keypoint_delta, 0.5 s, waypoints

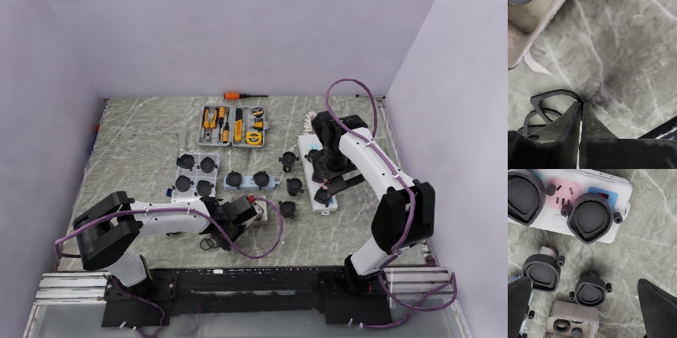R 225 812 458, 24 97 7, 33 -2 -94, 88. L -70 937 308, 17 97 17, 70 0 -71, 3. Camera 953, 1 85 52, 100 -1 0

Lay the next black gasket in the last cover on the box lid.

R500500500498500504502500496 L477421523511498496518500490
